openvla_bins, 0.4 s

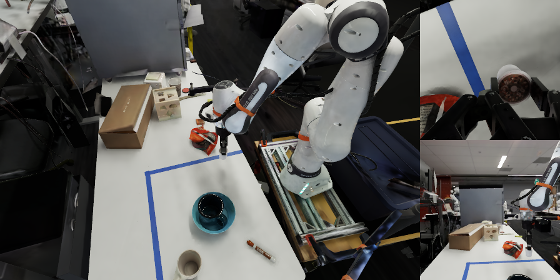R 67 47 1004, 5 72 69, -7 69 -72, 39. Camera 899, 0 -67 -74

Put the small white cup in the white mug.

105 173 62 131 146 148 1
